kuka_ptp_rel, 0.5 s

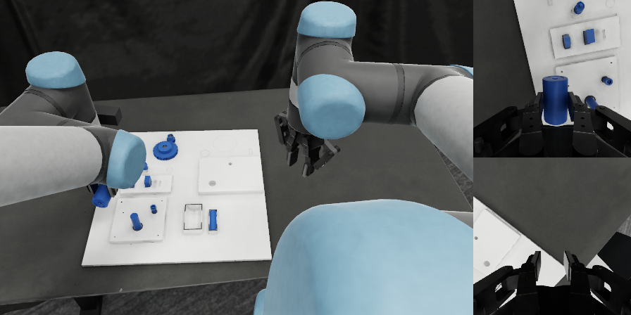R joints -193 -110 133 -113 -90 43, 340 -191 178, 0 0 -100, -83 -56 0, 30. L joints -207 -92 134 -132 -90 -11, 399 201 97, 0 0 -100, -27 -96 0, 30. Camera -130 2 726, 67 -10 -74, -15 -99 0

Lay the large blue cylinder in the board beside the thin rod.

R: GRIP(30.4)
L: PTP_REL {A1 -15.49, A2 0.83, A3 -1.10, A4 -0.04, A5 0.21, A6 -21.52}
L: GRIP(0.0)
